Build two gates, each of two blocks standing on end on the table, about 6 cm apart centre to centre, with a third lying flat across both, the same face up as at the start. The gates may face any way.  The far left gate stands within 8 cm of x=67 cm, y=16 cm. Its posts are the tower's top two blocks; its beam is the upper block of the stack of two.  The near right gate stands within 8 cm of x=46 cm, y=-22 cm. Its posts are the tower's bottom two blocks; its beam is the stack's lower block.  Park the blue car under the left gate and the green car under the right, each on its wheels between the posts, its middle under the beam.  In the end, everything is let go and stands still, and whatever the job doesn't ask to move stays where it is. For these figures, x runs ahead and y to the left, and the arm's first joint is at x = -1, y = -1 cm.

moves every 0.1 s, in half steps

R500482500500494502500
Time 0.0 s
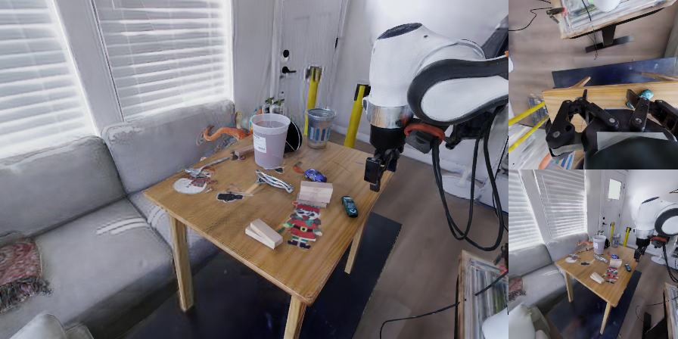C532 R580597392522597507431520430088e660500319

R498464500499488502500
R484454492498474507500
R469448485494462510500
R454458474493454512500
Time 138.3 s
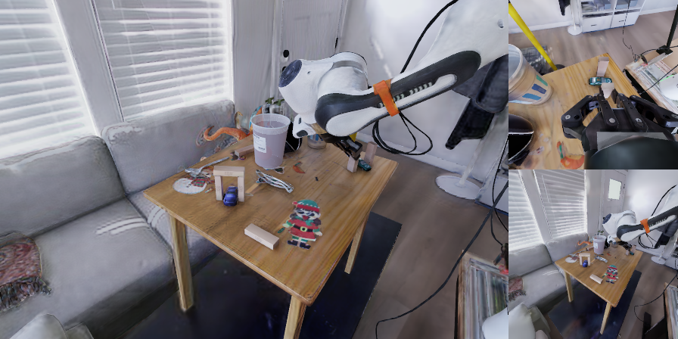C532 R573597427563572528544496410024e626506351

R512510516510502500490
R510508516510502500490
R510508516510502500490
R510508516510502500490
R512508514510502500490
R511508512508502498490
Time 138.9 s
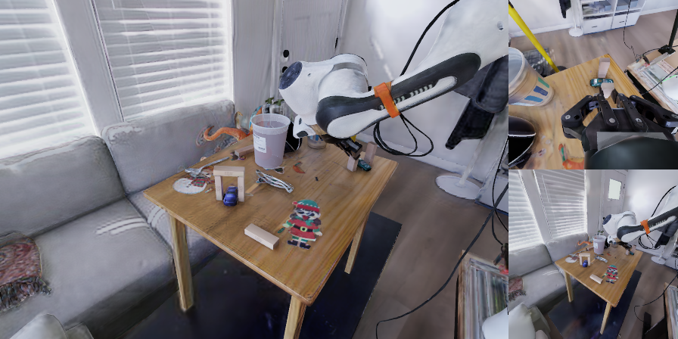C532 R574597428564571530544499410024e626506351

R508508506
R500500500500500500490
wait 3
R500496498
R500494498
R502490501
R505488503
R507488504
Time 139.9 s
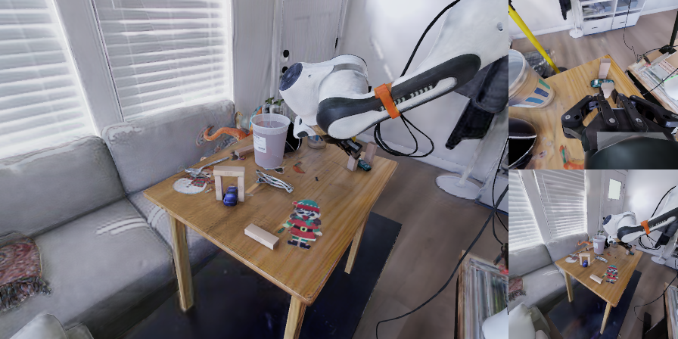C532 R574597429564570531544500410024e626506351

R507488504
R507488502
R504488501
R504488499
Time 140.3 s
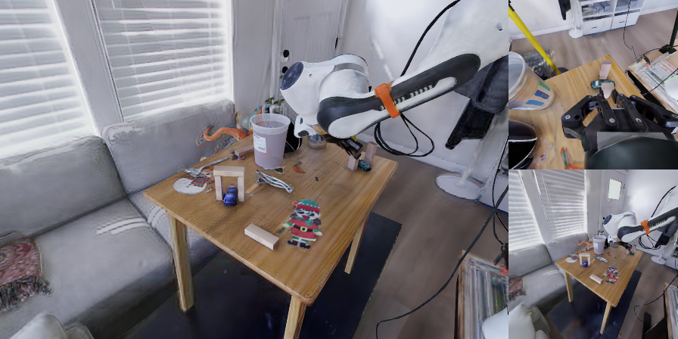C532 R575597430564571531543500410024e626506351

R502488500
R502488500
R501488498
R501490498
R501492498
R503496497
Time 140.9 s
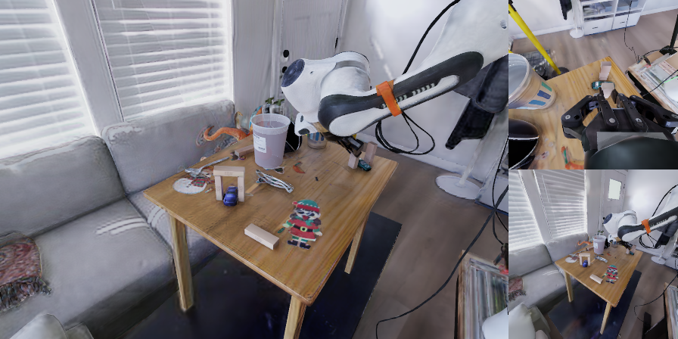C532 R575595430563571531544500410024e626505350

R503500497
R501502498
R501502498
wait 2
R500506498
R501512496
R501514496
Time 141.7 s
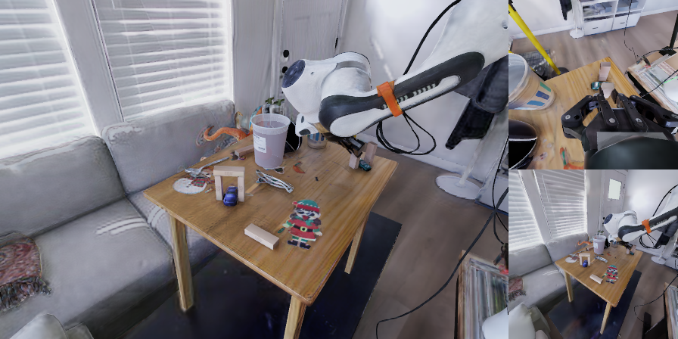C532 R575596430564570531544499410024e627505350

R499516496
R496514499
R494510500
R492508502
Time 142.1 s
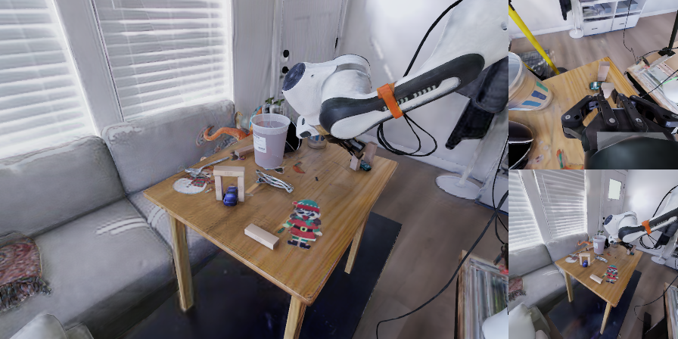C532 R576596429564570531544499410024e627505350

R492508502
R492508502
R492508502
R492508502
R494508501
R496506501
R496506501
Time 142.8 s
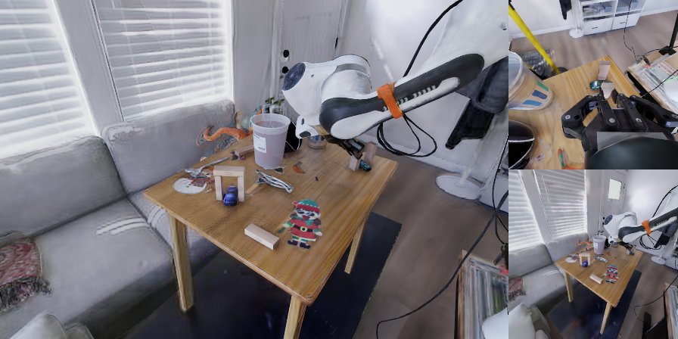C532 R576597429564570531544499410024e627505350

R496506501
R496506501500502500522
R496506501500502500522
R496506501500500500522
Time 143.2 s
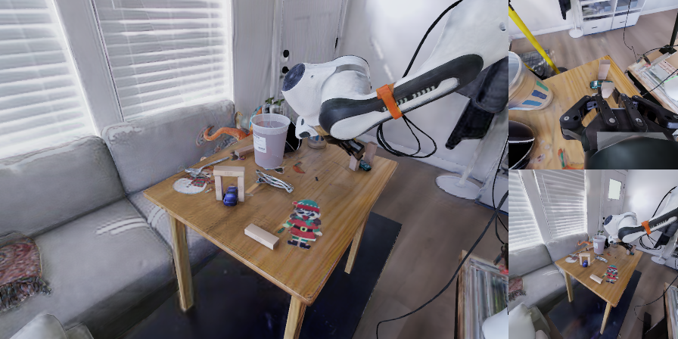C532 R575598429564571531544500410036e626505350

R498502500500500500515
R499494502500500500506
R500488502
R500488502
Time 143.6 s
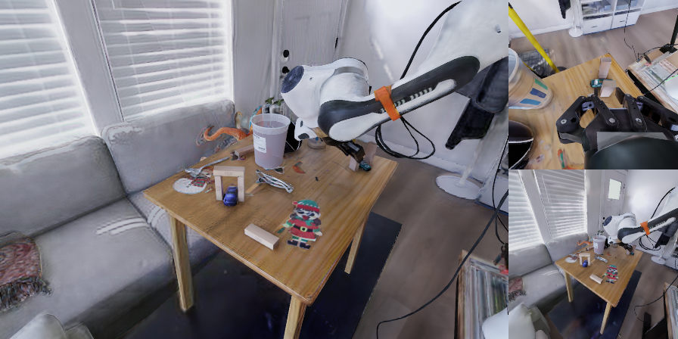C532 R575599429564571530543500410046e626506351

R502490500
R504492499
R505494497
R505494497
R505494497
R505494497
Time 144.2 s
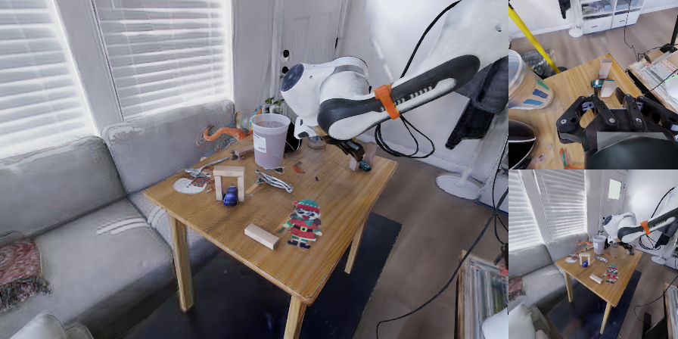C532 R575598430564571530543500410046e626506351

R503496497
R489482490
R473468484498502500500
R450460465496510507500
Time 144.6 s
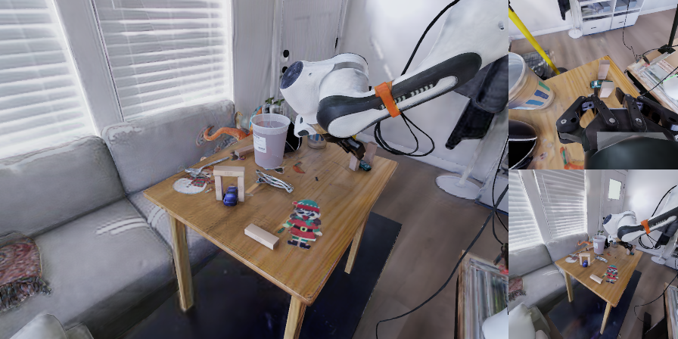C532 R574595428564571530542500409046e626506350

R432458451493518514500
R427464448494522516500
R424478445494528518500
R421492441495532520500
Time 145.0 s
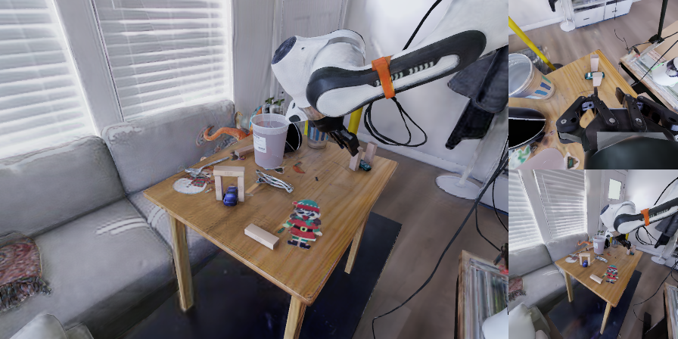C532 R565588420560577521534500406046e625506350

R419504440495534520500
R418508436495536520500
R418508434495536520500
R418508436497536519500
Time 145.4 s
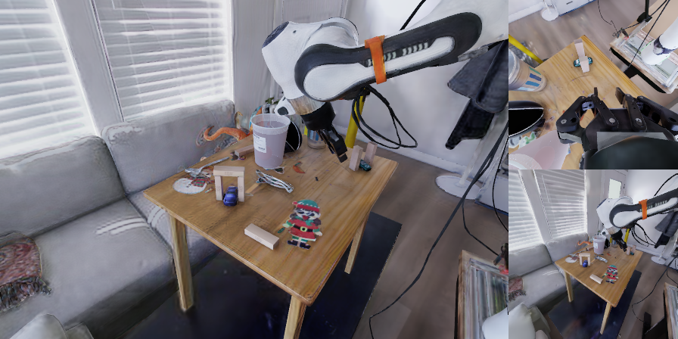C532 R555588409554584510519500402046e622507351

R420508435499536519500
R419508434499536519500
R421508433499534519500
R419508434501534520500
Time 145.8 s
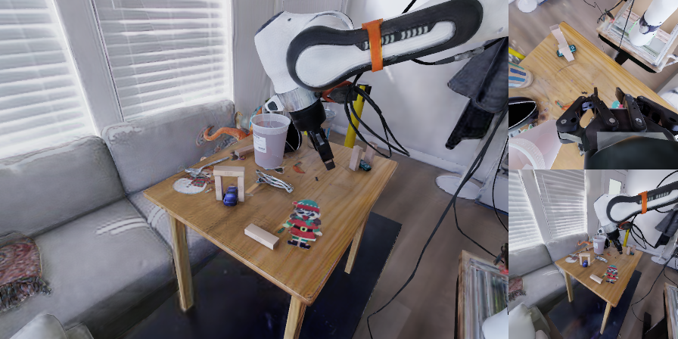C532 R545587398546589501503499400046e620508351

R418510434501536522500
R418512436504536524500
R418514436506536523500
R420514435506536523500
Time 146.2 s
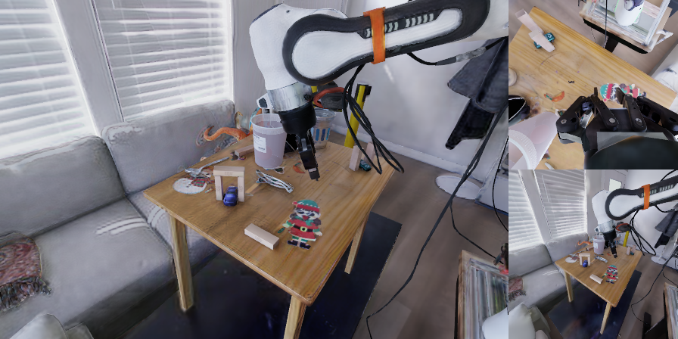C532 R534588388535593495487499401046e620508350

R424512435507536521500
R428514434507536521500
R431516431509536520500
R435518432510536522500
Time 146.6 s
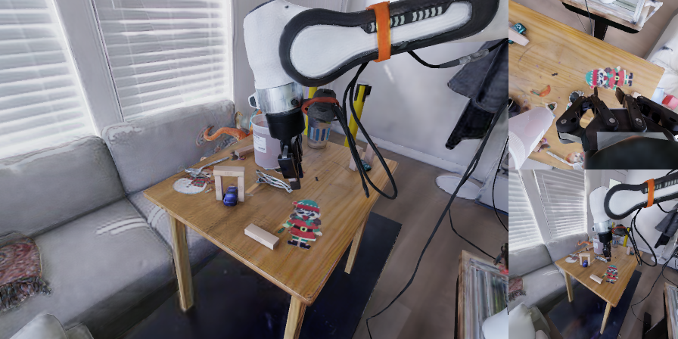C532 R522588377524597492472499404046e619507348

R437518431512536522500
R439520431512536522500
R442520432511536520500
R447524435511534518500
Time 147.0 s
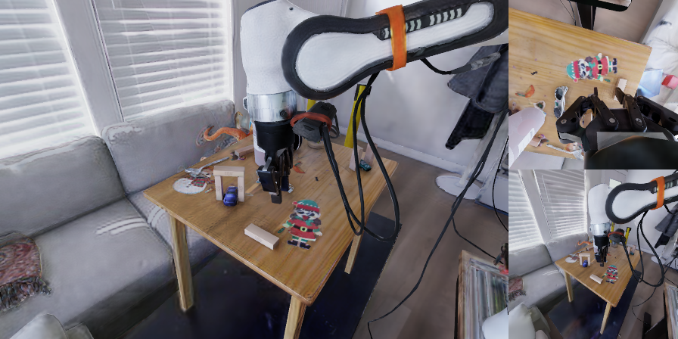C532 R512590366513599493458499409046e620506344

R452526442512532516500
R459526452510528514500
R468526463509524512500
R475522473509522510500
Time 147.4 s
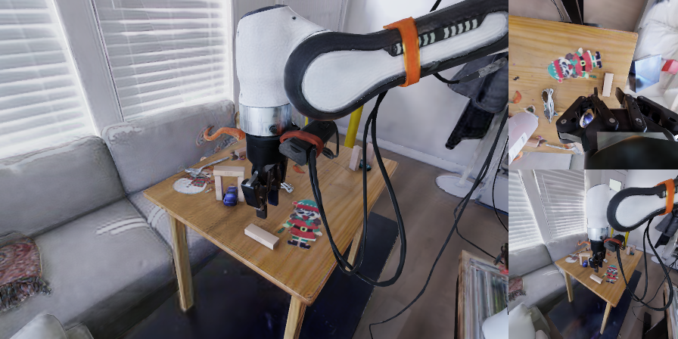C532 R505592358505600495447499415046e619506342

R484526485508518508500
R490528494510514506500
R496530499509510504500
R499530502509510504500
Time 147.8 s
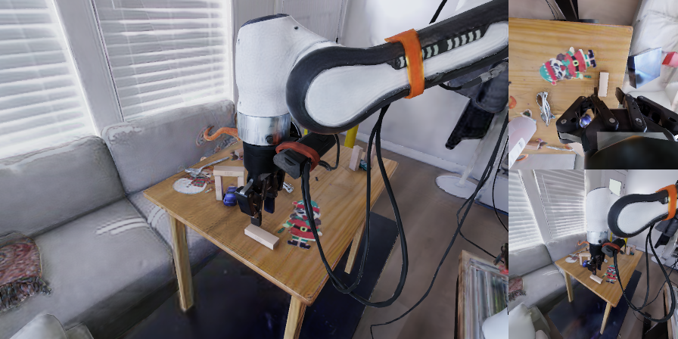C532 R503595356502600496443498418046e619506342

R499528502507508504500
R499528502507508504500
R499524502507508502500
R501518504509506502500
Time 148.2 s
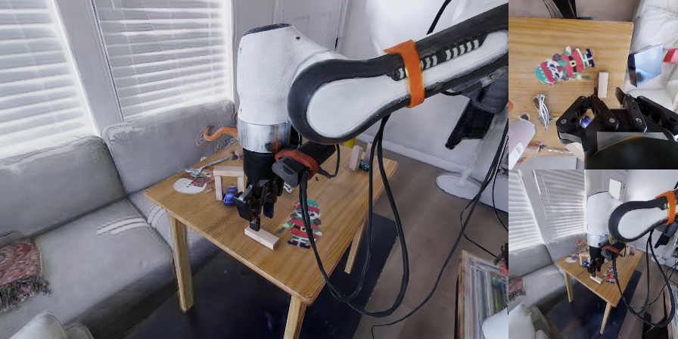C532 R503597355501600497441498419046e619506342

R501514504508506500500
R501512504506504500500
R501510504506504500500
R501510506506504500500
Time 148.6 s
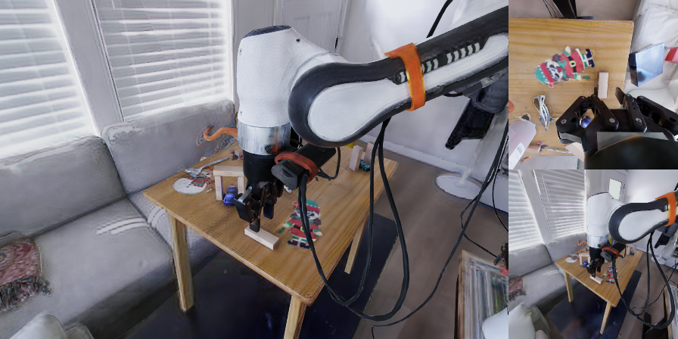C532 R503598355501600498440499420046e619506341

R501510504
R500508502
hold
hold
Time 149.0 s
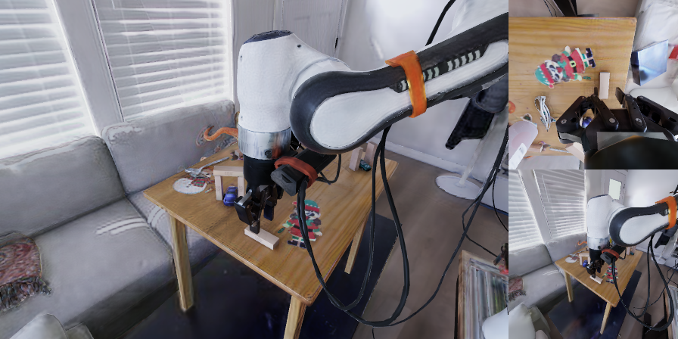C532 R503599356501600500439501421046e619506341

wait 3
R500510500
R502524500
R502524500
R500530500
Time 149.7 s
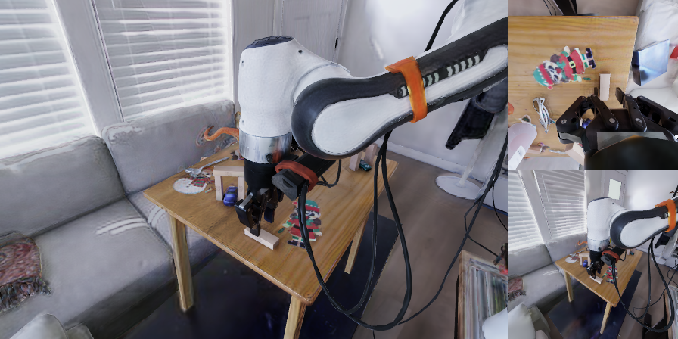C532 R503601356501600501439501421046e619506341

R499530502
R497528503
R497528503
R495528503
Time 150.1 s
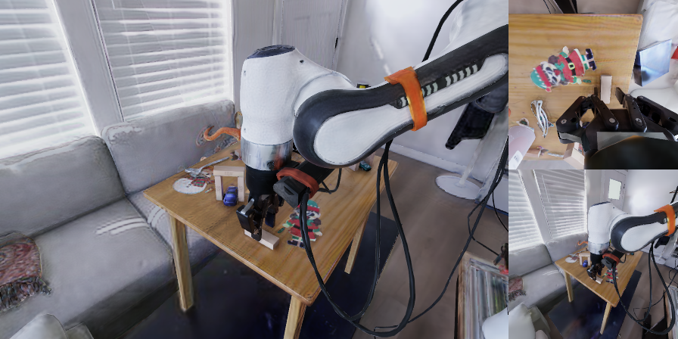C532 R504604355501600501439501420046e619506341

R495528503
R493526504
R493526504
R493520504
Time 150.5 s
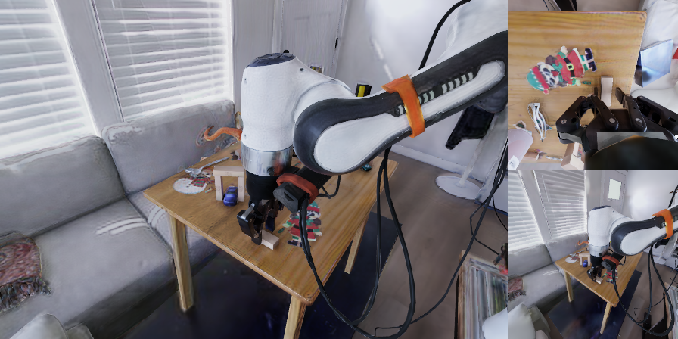C532 R504607355501600501439501420046e618506342

R493516504
R493512504
R493510504
R493508504
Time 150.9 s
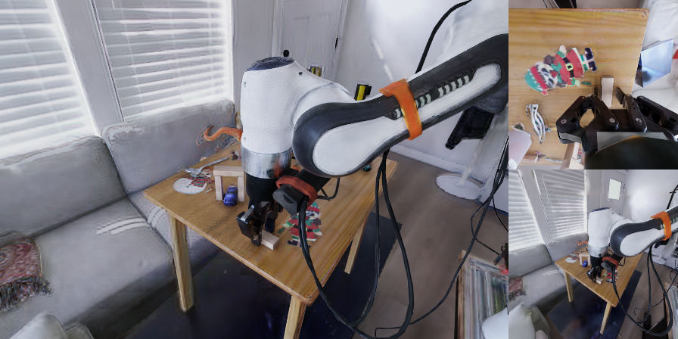C532 R504608356501600501439501421046e618507342

R495506503
R494502501
R494498500
R494494500
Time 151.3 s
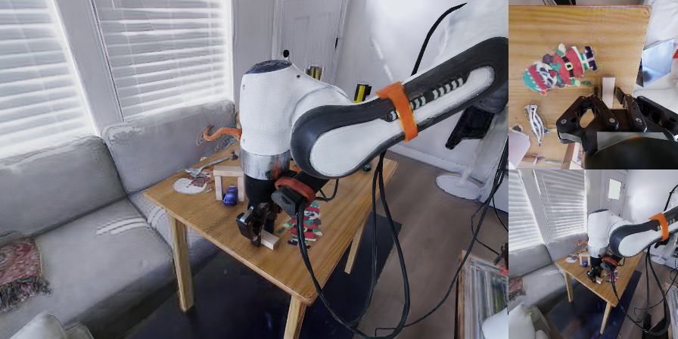C532 R503609356501600500439501421046e617507343

R496494499
hold
hold
hold
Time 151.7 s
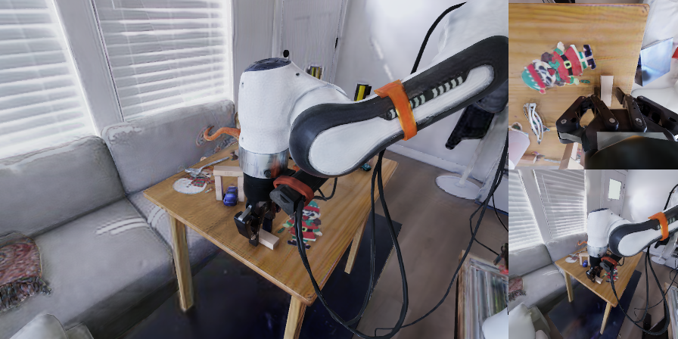C532 R502609356500600500439500421046e617507343

R504502499
R504500499
R504500499
hold
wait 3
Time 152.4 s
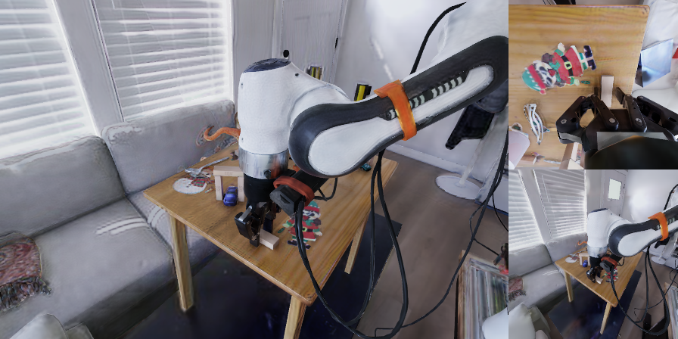C532 R503609356501600500439501421046e617507343

R500500500500498502460
R500500500500498502460
R500500500500498502460
R500500500500498502466
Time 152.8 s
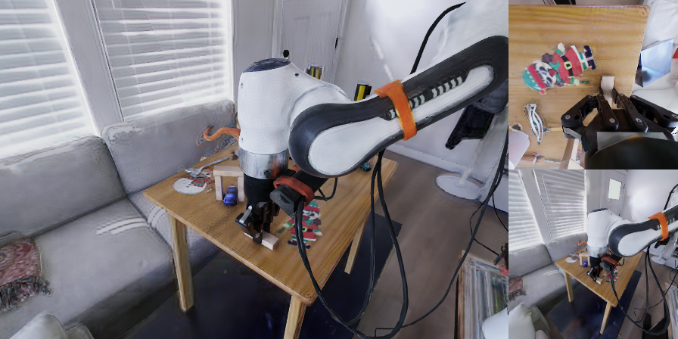C532 R503609356501600500439501421025e617507343

R500500502500498502475
R502500501500498500476
R502500501500498500476
hold
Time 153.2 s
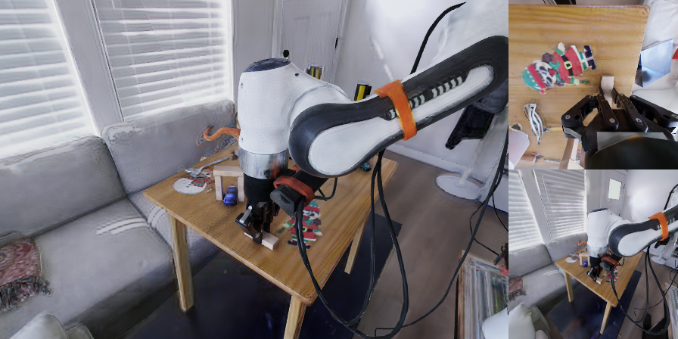C532 R503609356501600500440501420024e617507343

hold
hold
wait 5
R502480501500498500490
R505460503500496500490
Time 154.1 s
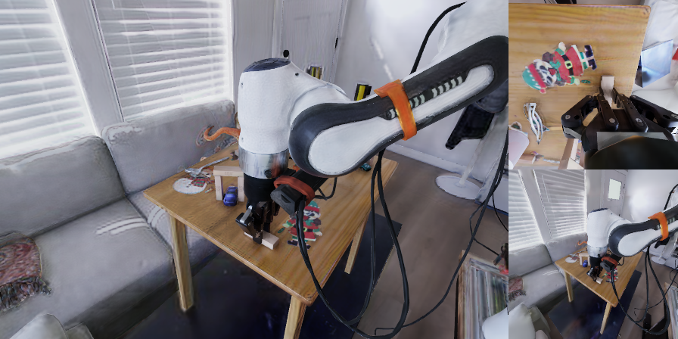C532 R503608356501600500441501420024e617507343

R524446521500488500490
R543438539498482500490
R555442546498480499490
R567452553496478499490
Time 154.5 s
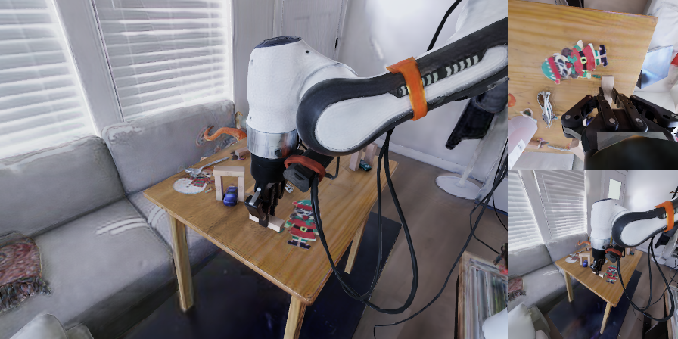C532 R506600362500600502448501415024e622505341

R575460553498476499490
R579466552496474499490
R562476532498482499490
R562478532498482499490
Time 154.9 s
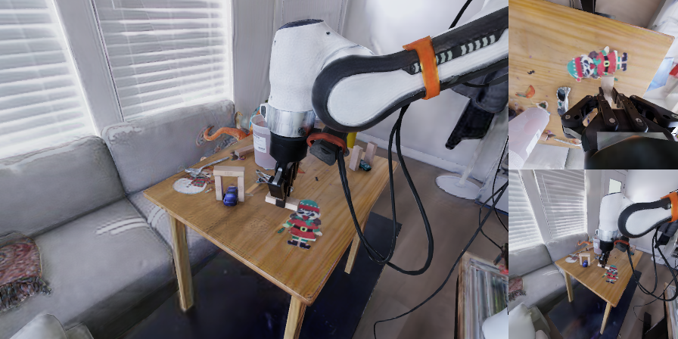C532 R515596372500600502458501409024e629502338

R565478535498480499490
R573476544496476499490
R558480533496482499490
R561478536496482499490
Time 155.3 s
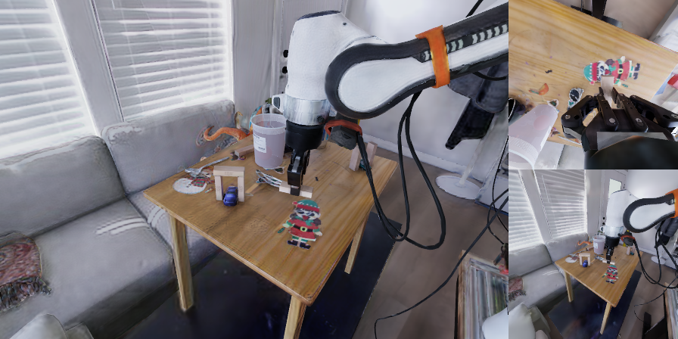C532 R524593379500600502468502405024e633501335

R561478536496480499490
R569478545496476499490
R553482532496482499490
R556482535496482499490
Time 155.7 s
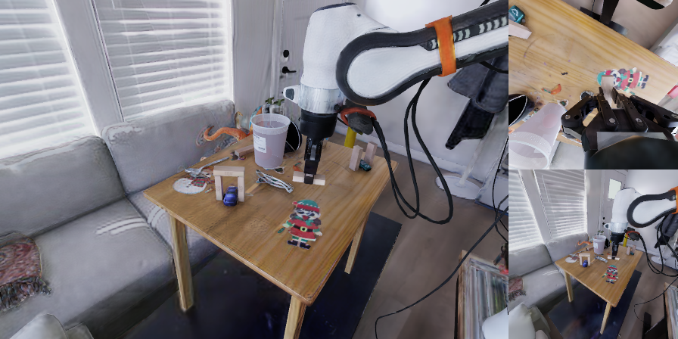C532 R532591387500600502478502402024e637500333

R559480537496480499490
R565478546496476501490
R551482532496482501490
R554482534496482501490
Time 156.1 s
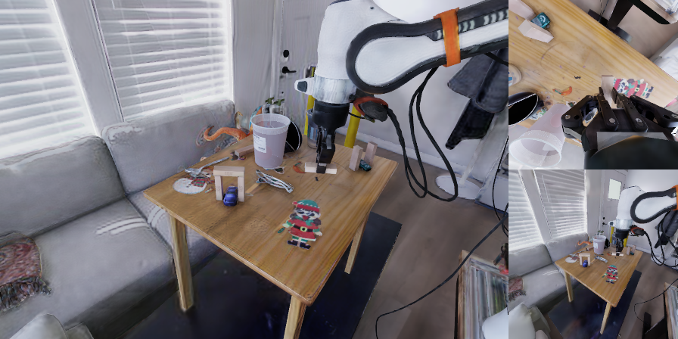C532 R540588395500600502489502401024e641499331

R556484535496480501490
R563482544496476501490
R549486533496482501490
R552484534496482501490
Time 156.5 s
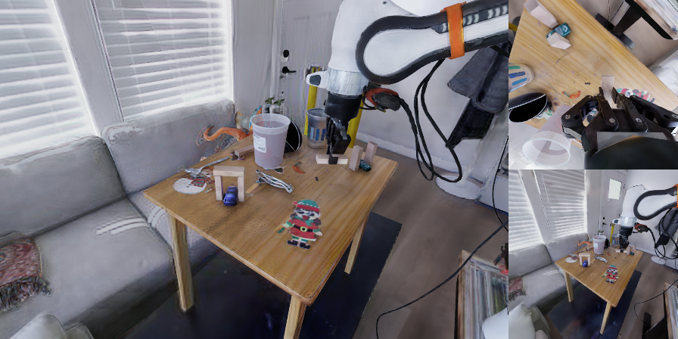C532 R549586402500600502499502400024e643499330

R552484536496480499490
R561482547496476499490
R548486535496482501490
R551486539496480501490
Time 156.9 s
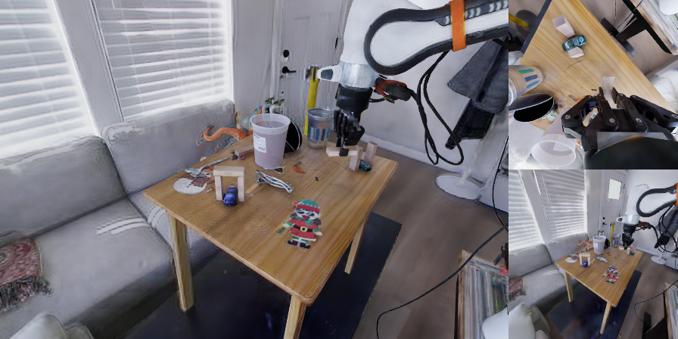C532 R557584410500600501510501401024e645499330

R554488542496478501490
R562486550498476500490
R547488538498482500490
R549488541498482499490
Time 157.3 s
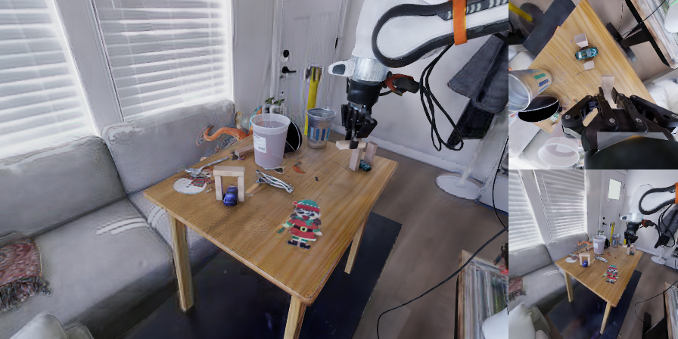C532 R565583417499600501520501402024e647499330

R552490545498478499490
R561488555500474498490
R548488544500482498490
R546490544500482498490
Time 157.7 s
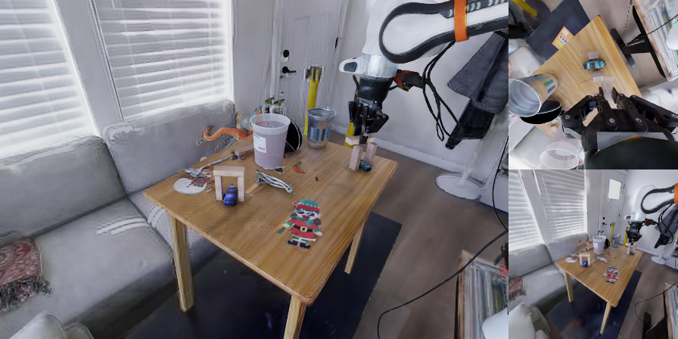C532 R573583424499600500530501405024e648499331

R539492540500482498490
R537494540500482498490
R534494539500486498490
R528494536500488498490
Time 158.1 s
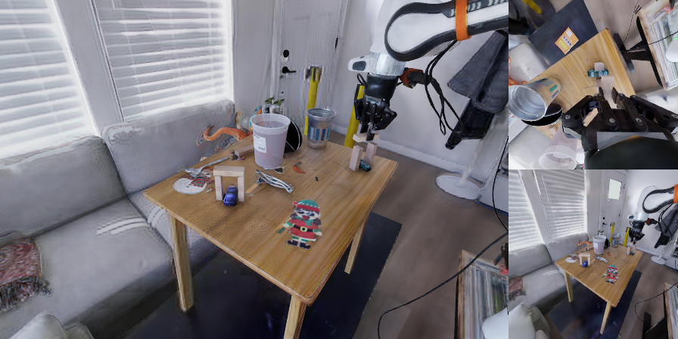C532 R580583429499600501538501408024e648499331

R517494527500492498490
R507502521499492496490
R502508516499494496490
R500514516
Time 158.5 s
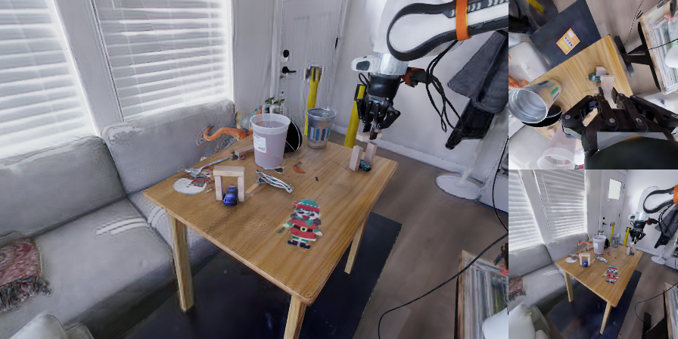C532 R582583430499600501541501409024e649499332

R498518517498496499490
R500520516
R500520518500496500490
R498516517
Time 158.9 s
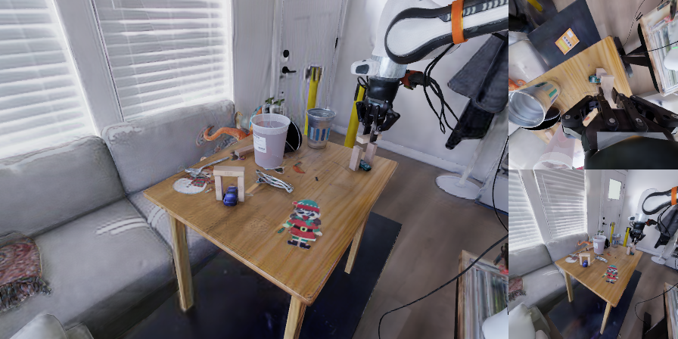C532 R583585431500600499543499410024e648499333

R495512514
R493508512
R493504512
R493504512
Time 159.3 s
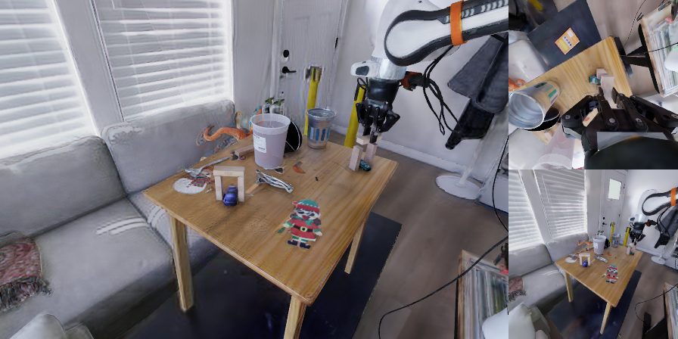C532 R583586432500600500544500410024e648499333

R493504512
R494504510
R496502507
R497500505
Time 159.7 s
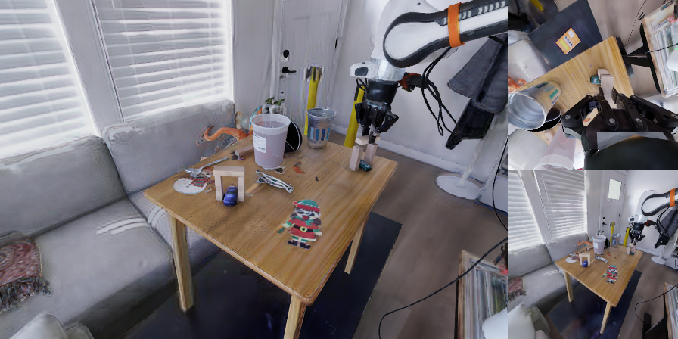C532 R582587433500600500544500410024e647499334

R497498503
R497496503
R497496503
hold
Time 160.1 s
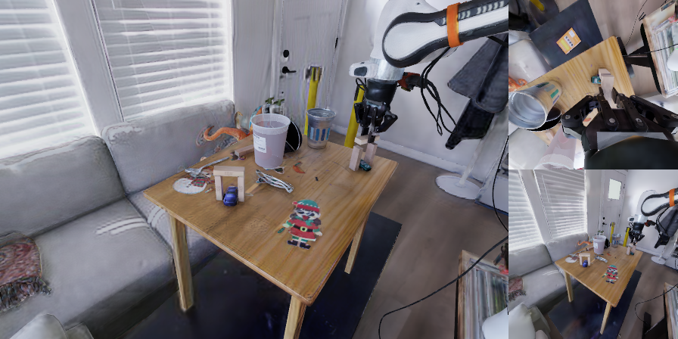C532 R582586433500600500544501410024e647499334

hold
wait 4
R503504497500498498490
R503510497500496498490
R503516497
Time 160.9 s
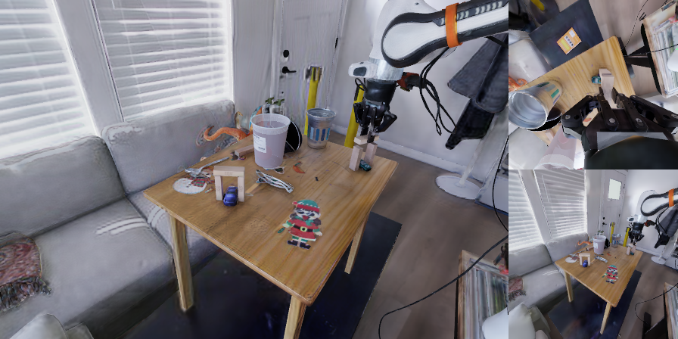C532 R582587433500600500544500410024e647499334

R503520497
R503518497
R503516497
R503516497
